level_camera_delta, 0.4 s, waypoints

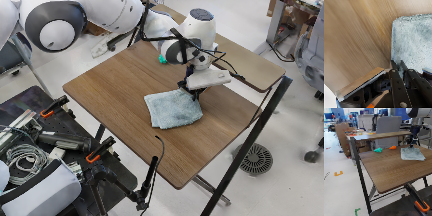R 114 881 851, 1 100 2, -97 2 -25, 9. Camera 930, 0 74 67, 100 1 0

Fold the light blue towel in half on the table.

R441416486502505484491
